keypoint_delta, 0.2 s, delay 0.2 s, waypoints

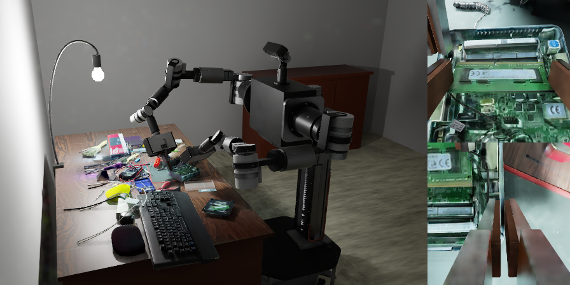R -206 780 1790, 38 82 -43, -75 0 -66, 3. L -134 762 1791, -51 66 55, 75 4 65, 63. Camera 824, 0 34 94, 100 0 0

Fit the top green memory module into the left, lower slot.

R500500500497500498504500504 L499504502495502495502500500
